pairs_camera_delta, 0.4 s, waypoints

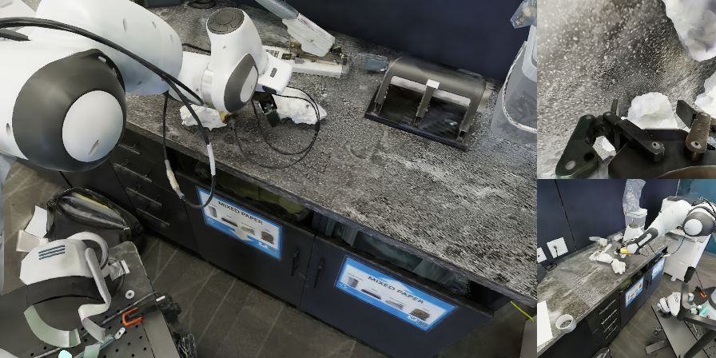R 9 -177 1005, 25 30 92, -32 -87 38, 85. Camera 757, 0 -58 -81

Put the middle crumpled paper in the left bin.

position x=+1 y=-5 z=+3 rotation rx=+2.3 ry=-0.4 rz=+0.2 grip=-40
